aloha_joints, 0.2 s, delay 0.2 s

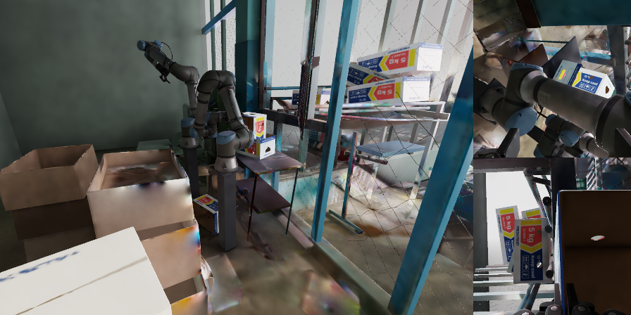R joints 6 -118 -130 68 -28 92, 342 -47 907, 92 -39 -1, 0 3 -100, 5. L joints 31 -95 -53 -170 86 75, 5 593 1177, 47 -58 -66, 55 -40 74, 88. Camera -677 -1432 1173, 53 78 -34, 83 -56 0
[0.548, -1.663, -0.917, -2.961, 1.497, 1.304, 1.00, 0.107, -2.063, -2.277, 1.182, -0.487, 1.606, 0.06]

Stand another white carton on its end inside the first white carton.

[0.548, -1.663, -0.917, -2.961, 1.497, 1.304, 1.00, 0.107, -2.076, -2.281, 1.195, -0.487, 1.607, 0.46]
